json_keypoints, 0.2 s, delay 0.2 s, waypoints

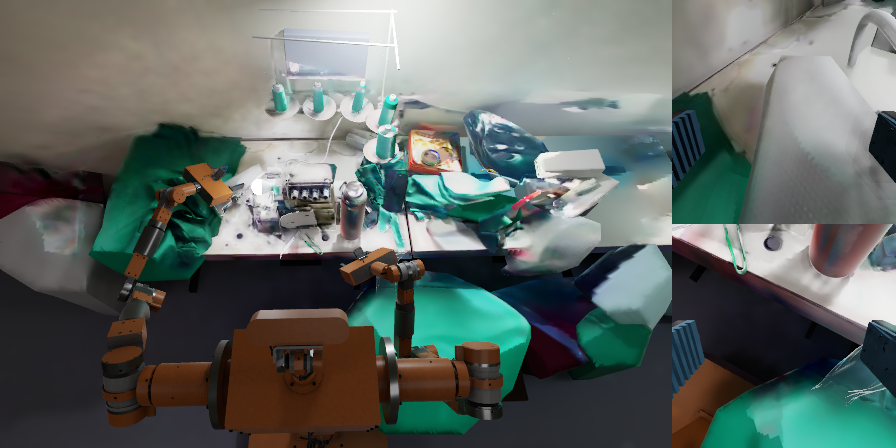R 423 -143 134, 51 27 -82, 47 -88 0, 87. L 769 304 138, 63 -57 -53, -72 -68 -14, 88. Camera -120 -44 1336, 50 -3 -87, -2 -100 2
{"right": {"points": [362.2, -174.8, 232.6, 397.8, -95.5, 134.2, 447.9, -189.8, 134.2]}, "left": {"points": [692.9, 371.9, 200.7, 730.0, 267.6, 129.8, 808.0, 340.4, 145.3]}}

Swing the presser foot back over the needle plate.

{"right": {"points": [363.0, -174.2, 233.3, 397.9, -94.7, 134.5, 448.8, -189.4, 134.9]}, "left": {"points": [665.0, 343.7, 203.2, 701.2, 239.1, 132.0, 779.6, 311.9, 146.8]}}
